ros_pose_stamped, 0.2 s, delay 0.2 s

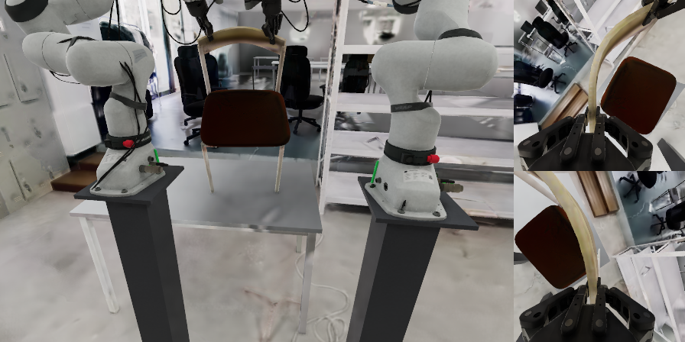R 555 18 1486, 46 -3 -89, 80 -42 43, 17. L 504 284 1499, 63 -10 -77, -66 -59 -46, 18. Camera -756 -96 1476, 90 13 -42, 14 -99 0
right_pose: {position: {x: 0.5551, y: 0.0179, z: 1.4861}, orientation: {x: 0.820, y: 0.521, z: 0.192, w: 0.141}}
right_gripper: {position: 0.0170}
left_pose: {position: {x: 0.5041, y: 0.2842, z: 1.4991}, orientation: {x: -0.833, y: 0.437, z: -0.322, w: 0.109}}
left_gripper: {position: 0.0180}

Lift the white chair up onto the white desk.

right_pose: {position: {x: 0.5615, y: 0.0171, z: 1.4969}, orientation: {x: 0.818, y: 0.519, z: 0.204, w: 0.141}}
right_gripper: {position: 0.0000}
left_pose: {position: {x: 0.5055, y: 0.2851, z: 1.4910}, orientation: {x: -0.840, y: 0.429, z: -0.315, w: 0.105}}
left_gripper: {position: 0.0562}
